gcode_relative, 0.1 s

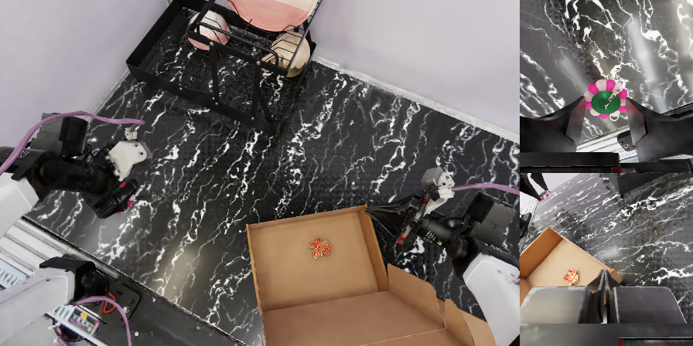R 403 -145 79, 14 97 -20, 92 -20 -34, 0. L 192 351 66, 32 -18 -93, -47 -88 1, 60. Camera 146 -20 750, 31 17 -94, 45 -89 -1

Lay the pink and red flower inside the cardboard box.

T2 G91 G1 X2.3 Y-13.1 Z5.9 A0.0 B0.0 C-1.0 S43.7
